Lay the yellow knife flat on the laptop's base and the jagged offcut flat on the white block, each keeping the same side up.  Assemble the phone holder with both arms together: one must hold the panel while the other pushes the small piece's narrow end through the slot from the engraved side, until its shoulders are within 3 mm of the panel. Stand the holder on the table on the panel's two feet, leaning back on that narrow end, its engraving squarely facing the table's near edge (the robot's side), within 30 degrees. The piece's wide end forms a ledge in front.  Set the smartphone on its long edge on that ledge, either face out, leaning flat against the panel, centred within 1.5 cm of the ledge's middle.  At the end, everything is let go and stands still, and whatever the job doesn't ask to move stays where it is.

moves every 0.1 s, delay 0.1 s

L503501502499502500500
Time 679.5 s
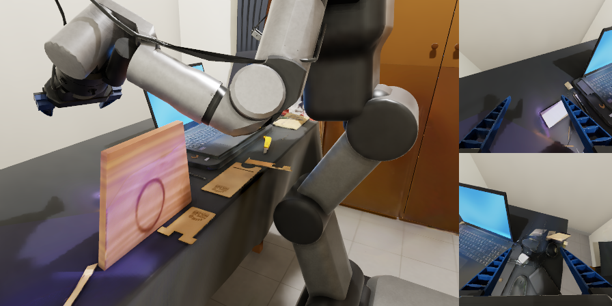C523 R513547597419557512513497599101e605530538 L413547418448555566578499562101e508531367

L506503504498504500500
L513506508496509500494
L518509511495512500494e500486482
L522512513493515500493e498483478
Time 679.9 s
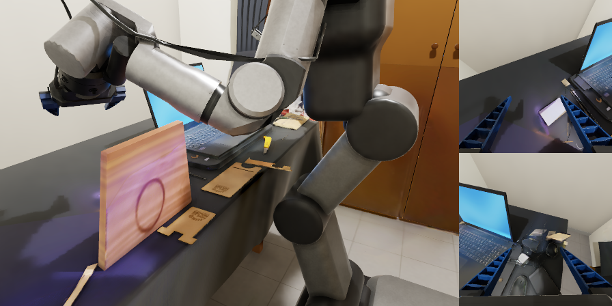C523 R513547597419557512513497599101e605530538 L417548422455557569585502553096e508529365

L526516513491517500500
L528515515491518499495
L527513516491518500500e492484488
L526512517492518501495e490480487
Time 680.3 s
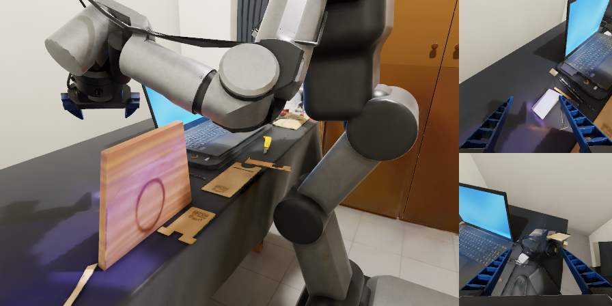C523 R513547597419557512513497599101e605530538 L427554428472565571595508530090e505524360

L527514515491518500500
L528515515491518499495
L527511517492518500500
L527512517492518500495e484480495
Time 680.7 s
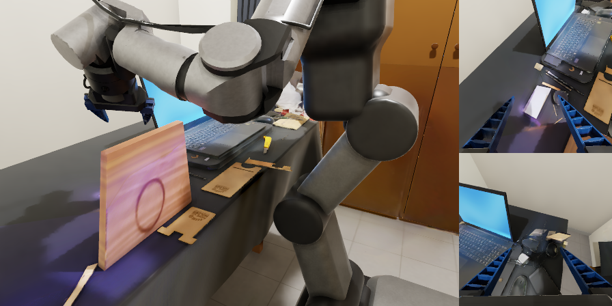C523 R513547597419557512513497599101e605530538 L438559434490574567599510504085e500518358

L526512516492518501500e482476495
L527513514491518501495
L527513516492518500500
L526512516492519500494e479486510
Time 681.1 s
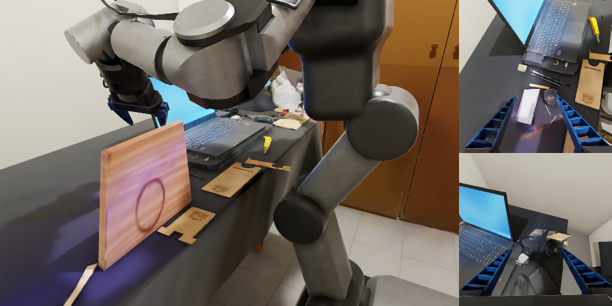C523 R513547597419557512513497599101e605530538 L449564440506581558597509478079e494512359

L526511516492518501500e478483510
L525512514491518501495
L527512516491519501500
L526511517492519501495
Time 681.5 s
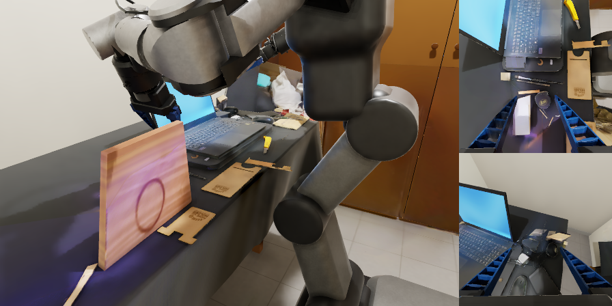C523 R513547597419557512513497599101e605530538 L459570446518588545588505453073e486508365

L526511516493518501500e480491522
L526511514494518502495e481487519
L526510510494519503500
L527509509496519504495
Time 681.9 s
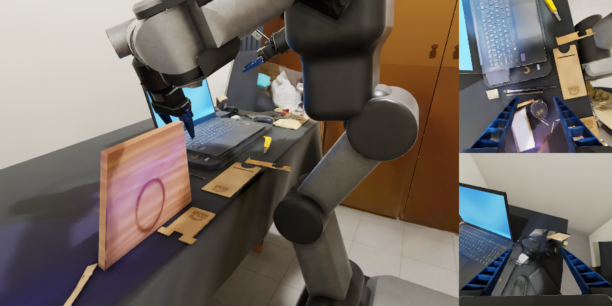C523 R513547597419557512513497599101e605530538 L470574452526592531573502432067e480507373

L528508509498519505500
L528509507498519506495e490491511
L529509507498519506500e489488512
L527508505498519507495
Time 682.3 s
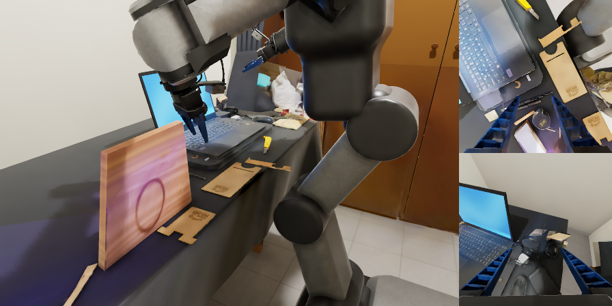C523 R513547597419557512513497599101e605530538 L481578455525595521552505415062e477507379

L527508506499519507500
L529508506499519506495
L529508506498519506500e490494522
L528508507498519506495e489491526
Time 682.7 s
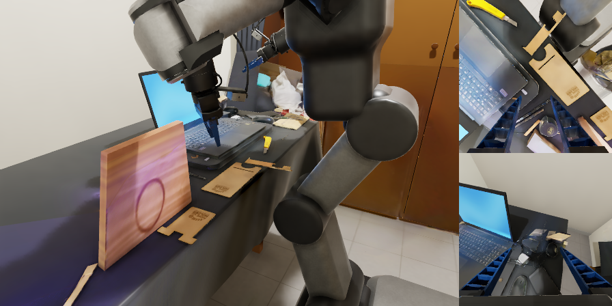C523 R513547597419557512513497599101e605530538 L492581458521597513528507404056e475507386

L526508507499520507500
L528508506499519507495
L529508506498519506500e495498532
L528508506498519506500e495494536
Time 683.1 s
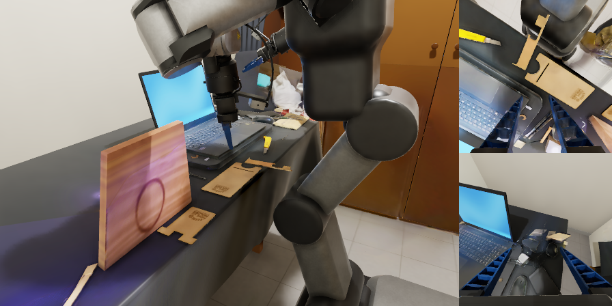C523 R513547597419557512513497599101e605530538 L503584460514599506501506400050e473507397

L526508506499520507500
L528508505499519507494
L528508506498519506494e504498542
L526509506498516505500e504494542
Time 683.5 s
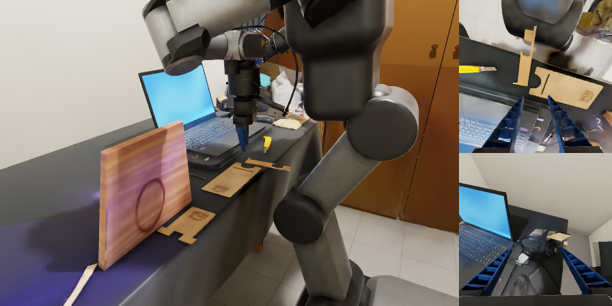C523 R513547597419557512513497599101e605530538 L514588463506600502474503403045e473507411

L519510505499513505500
L515509503500509503500
L511508502499506502500e504492523
L508508502499504502500e502487524
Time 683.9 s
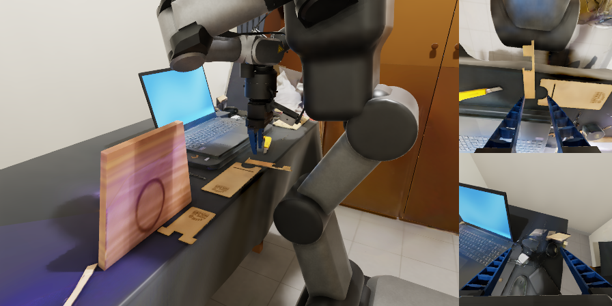C523 R513547597419557512513497599101e605530538 L521591465502600500461501408045e475507422

L505506503500503502500
L505505502
L505505502500502501500e502489516
L503504500e501484518
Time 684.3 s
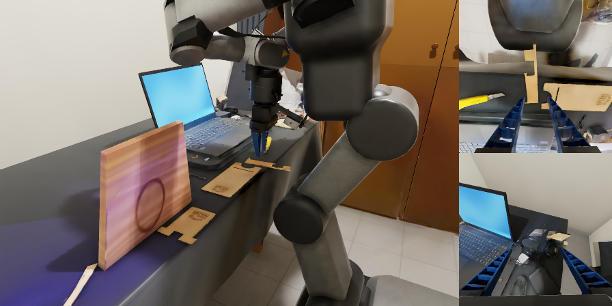C523 R513547597419557512513497599101e605530538 L524593466501600500459501409045e476504428

L500503500
L502505501
L504505501
L502503500e502495507
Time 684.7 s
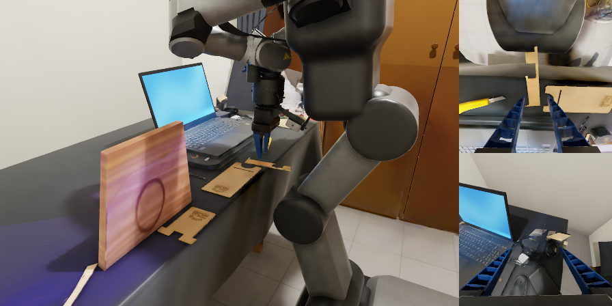C523 R513547597419557512513497599101e605530538 L525595466500600500458500409045e476501432

Le501493506
hold
hold
hold
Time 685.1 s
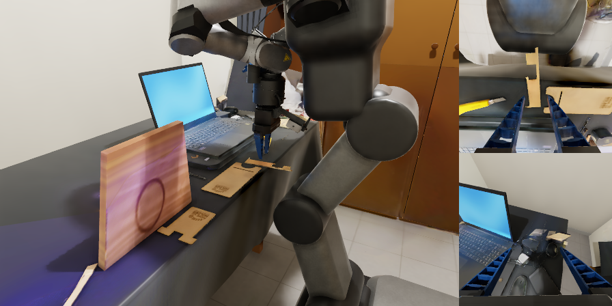C523 R513547597419557512513497599101e605530538 L525595466500600500458500409045e477501434

L503504499
L506506498500499500500
L508509497500498500500
L507510498
L505510498
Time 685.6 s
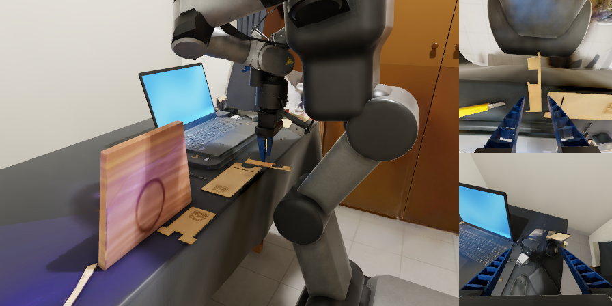C523 R513547597419557512513497599101e605530538 L528598466500600500459500409045e478503434

L503507498499499500500
L502506498
L502507499
L501507499
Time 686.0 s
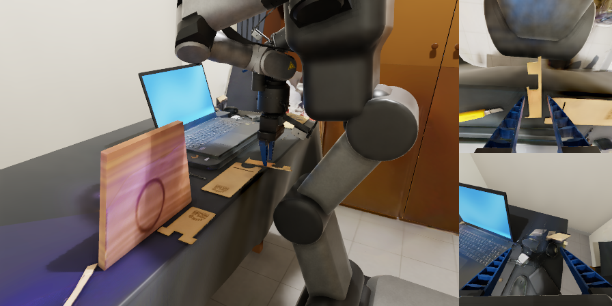C523 R513547597419557512513497599101e605530538 L529601465500600500460500408045e479505435

L501506500
L500505500
L500503500
L500502500
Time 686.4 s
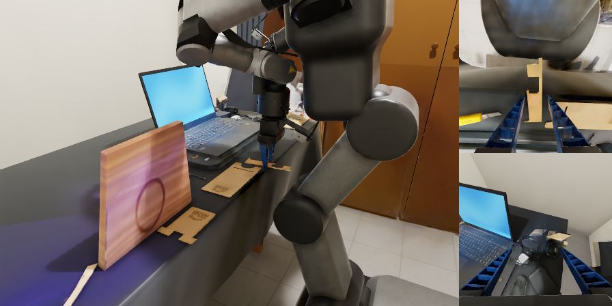C523 R513547597419557512513497599101e605530538 L529603465500600499460499408045e480506435

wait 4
L500502500
L500503500
L500503499
L500503499
L500503499
L500503499
L500503499
L500503499
L500503499
L500503499
L500503499
L500503499
L500503499
L500503499
L500503499
L500502499500500500494
L500501499500500500494
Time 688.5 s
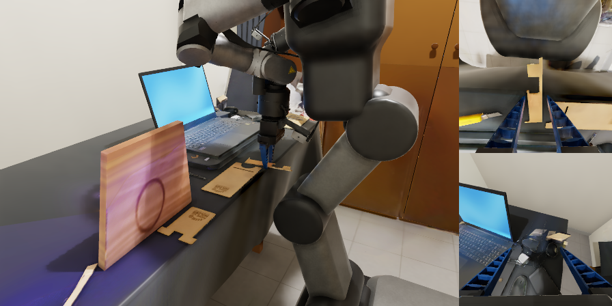C523 R513547597419557512513497599101e605530538 L529603466500600500460500408041e480506435

L500500498500500500475
Re507495503 L500500498500500500477
Re507495503 L500500498500500500487
R502502500 L500500499500500500489
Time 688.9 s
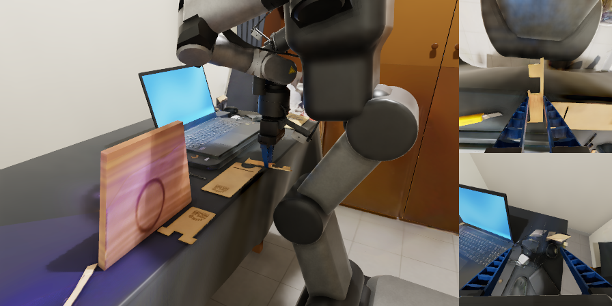C523 R513547597419557512513497599101e606530539 L529603466500600500460500408028e480506435

L500500499500500500489
L499500499500500500489
L500496499
L500492499
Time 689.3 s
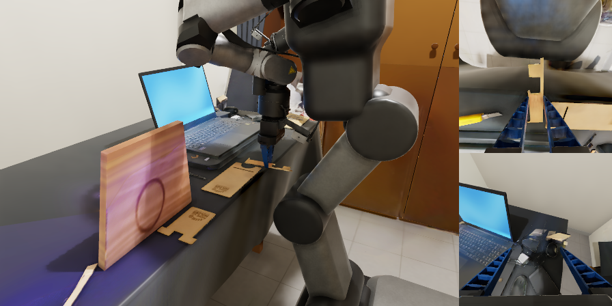C523 R513547597419557512513496599101e607529539 L529603465500600500460500408028e479505435

R501502495501498499500 L499483500
R502503491501497498500e514492503 L498476502500499500490
R503507481503493495491e519490503 L491473501500496500490
R507512473505490492491 L483473499501493500490
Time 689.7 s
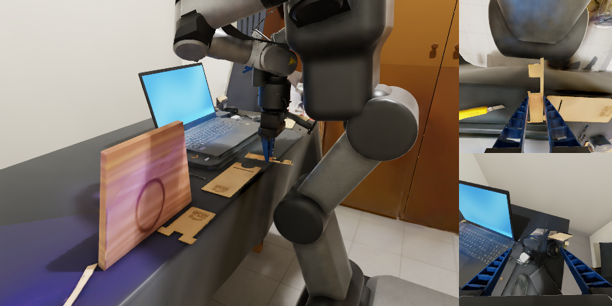C523 R514549593420559510508494600098e610528539 L528594464501600499462499408028e477501433

R507514467505488492490 L473480496501490501490e483472486
R507514466505488492494 L468486494500488501490e483472481
R506510473503490493500e517488503 L472491495500490501490
R506509475504491494494e517485505 L473493494501489500490
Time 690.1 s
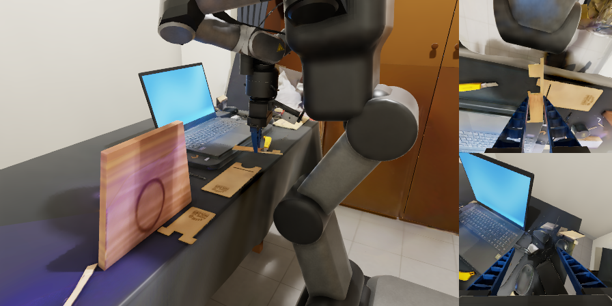C523 R516554581426567501491488599088e615525539 L517588462499600499476499403028e471492426

R507511473505490493495 L469493494501487499490
R506513472504490493500 L467494493500487500490
R506511473504490493495 L468494493500487500490
R506511471504489492495e511485507 L467493493500486500490
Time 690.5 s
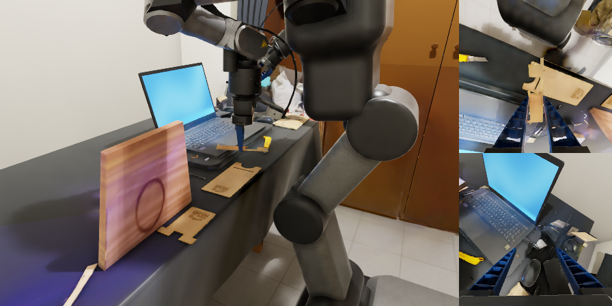C523 R519558570432574496477484596081e620521540 L505586458501600499494499400028e467488416

R506511472504490493500e511483509 L466494493500487501490
R507512472505490493494 L467494494501487501490
R507513470505489493495 L466494493501486500490
R506510472504489493500 L467494493501487500490
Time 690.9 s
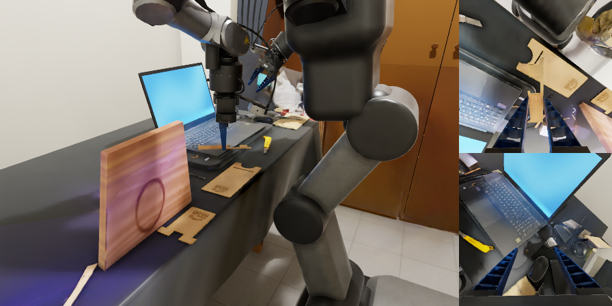C523 R521562559441580492461480590074e623517543 L491584455500600500513500401028e466483406

R507511471504489493495e502485512 L467495492500486500490
R507512468505488492495e501482515 L466496491500485500490
R507511473504490493500 L471497493501487500490
R505510472504490493494 L474499492501487500490
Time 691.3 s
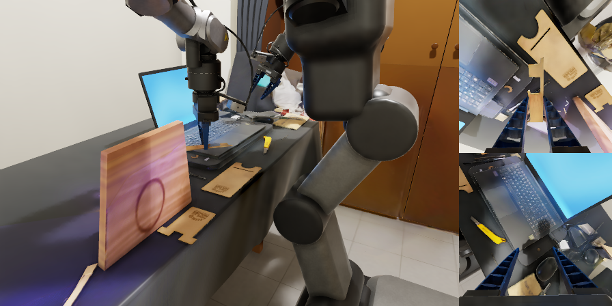C523 R525567548451587489447480582069e622512546 L479582451500600500532500405028e466480398

R505511469505488493494 L473501491500485500490
R504508473504489494500e491487515 L477501492500488501490
R504508473504490494495e487485518 L478501492500487501490
R506511471505488493495 L475502490500485500490
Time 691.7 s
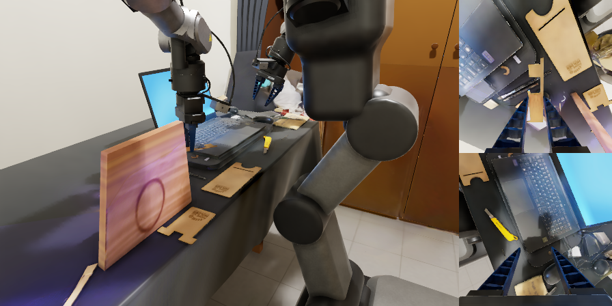C523 R527571537461592489434481573062e618511550 L470583447500600499549499413028e466480393

R505509473503489494500 L477502492501487500490e502504488
R503510474504489494495e475498513 L476502491501486500490e502505488
R503513469506487492495e466501514 L471503488500483500490
R502508479504490494500 L478502491500488501490
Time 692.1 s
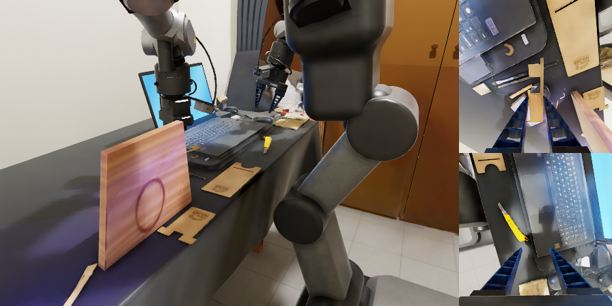C523 R530577526474596490422485560055e610510554 L459584442500600499567499426028e467481389

R498508482503489495495 L479502492500488500490
R500514480505487492500e464508504 L473503489501484500490
R499517476506485491493e455509504 L464503486501480501490
R498516480507484491495 L466503485500480500490
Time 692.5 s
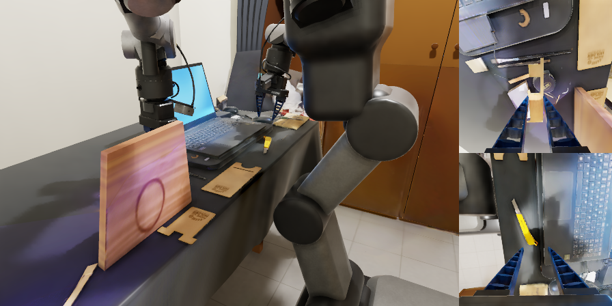C523 R531582519486599493411491546049e597513556 L449586437500600500581500442028e467481387

R498509487503490495500 L479501492500488500490
R497509489503492496500 L483503494500492500490
R500513489503492495500e470496502 L483505494501492500490
R499512488503492496500 L480506492500491501490
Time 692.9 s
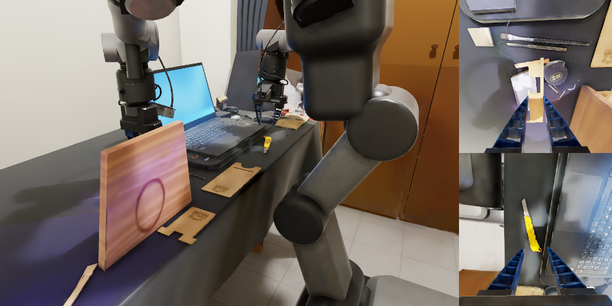C523 R532588513495600497406497533047e585513557 L440587433500600500590500456028e467483387

R498506494502496498500 L489503497500495500490
R498506493501497498500e482493502 L492503499501497500490
R499507494501497498500e481491503 L491505498501497500490
R499507496502497499500 L491505497
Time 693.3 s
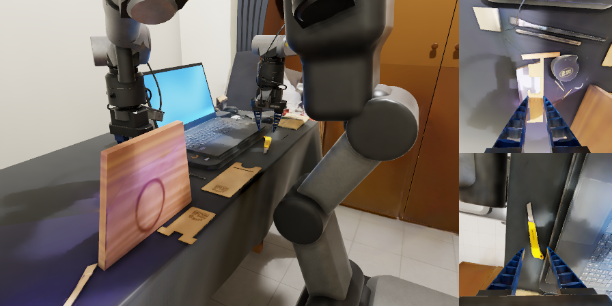C523 R531591510499600499404499528047e577512556 L436589431500600500592500461028e467484388

R499506496501498499500 L493504499500498500490
R499505495e486493501 L494503500
R499503497e485487504 L496502500
R499503499501498500500 L496502500
